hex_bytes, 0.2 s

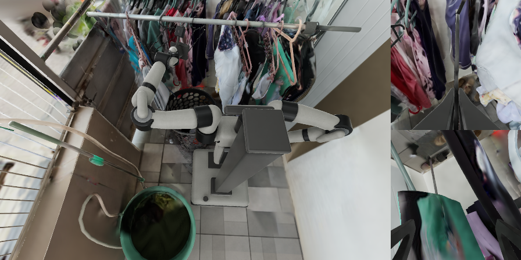R 387 978 574, 5 62 78, -86 -37 35, 89. L -58 585 805, 44 37 82, 88 0 -47, 5. Camera 1606, -2 89 45, 100 2 0

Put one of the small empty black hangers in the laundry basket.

80080080080080080002C83F8027F580280B7EFFFF
